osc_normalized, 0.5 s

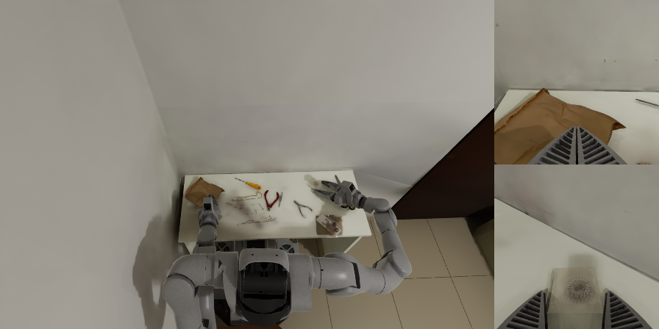R 556 -338 16, 59 64 -49, 74 -67 1, 61. L 446 230 80, 86 8 -51, 10 -100 0, 0. Camera -190 46 1340, 55 1 -83, 3 -100 1

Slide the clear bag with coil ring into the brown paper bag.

[0.003, -0.005, 0.001, 0.000, 0.000, 0.000, 0.18, 0.000, 0.000, 0.000, 0.000, 0.000, 0.000, 1.00]
